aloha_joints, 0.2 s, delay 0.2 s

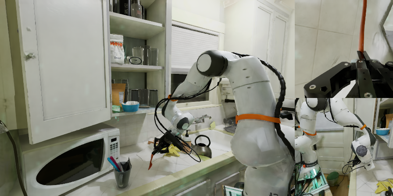R joints -45 18 5 -132 79 140 -41, 492 -276 91, 62 31 -72, 68 25 69, 4. Camera 179 560 541, 39 -91 -10, -92 -39 0
[-0.782, 0.314, 0.088, -2.299, 1.387, 2.449, -0.715, 0.05]

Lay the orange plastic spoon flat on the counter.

[-0.757, 0.409, 0.076, -2.254, 1.370, 2.534, -0.594, 0.00]
